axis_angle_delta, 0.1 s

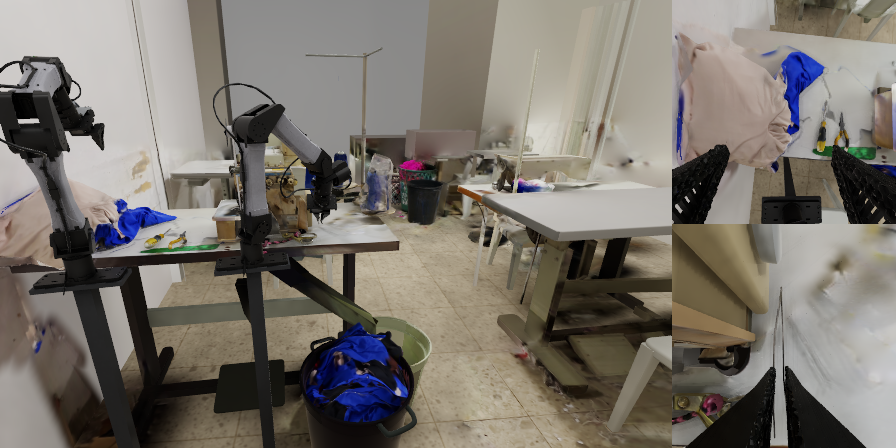R 223 -459 63, 52 0 -85, -8 -99 -6, 12. L 279 259 329, 51 -2 -86, -1 -100 1, 94. Camera -947 -256 466, 92 -21 -34, -22 -98 0

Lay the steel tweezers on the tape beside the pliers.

right position: 0.0 -0.8 3.0; rotation: -0.96 0.28 -0.08 1.0; gripper: 0.7
left position: 0.0 0.0 0.0
